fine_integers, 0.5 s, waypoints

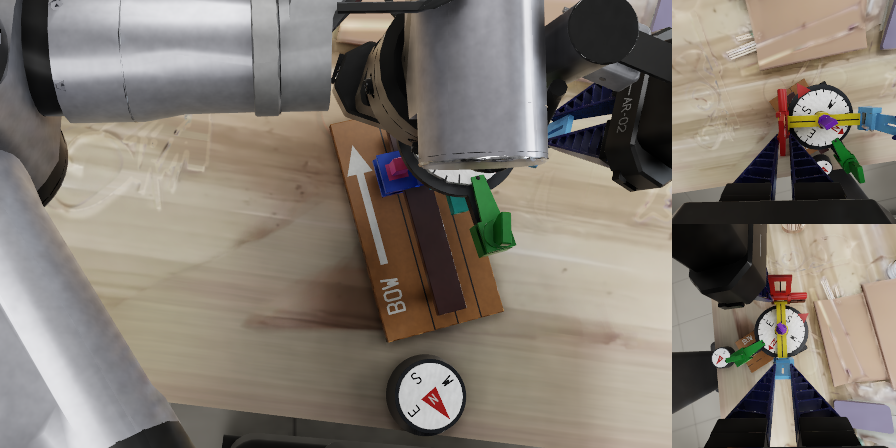R 338 -20 219, 3 49 -87, 98 -20 -8, 22. L 339 109 191, 21 -4 -98, -20 -98 0, 17. Camera 126 220 847, 17 -10 -98, 9 -99 12
33774,-2010,21883,-21246,-16962,-4841,2177,33853,10940,19102,30882,-3109,3274,1695

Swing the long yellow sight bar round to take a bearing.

33710,-1896,21802,-21228,-16983,-4814,3677,33878,10891,19131,30868,-3193,3235,967
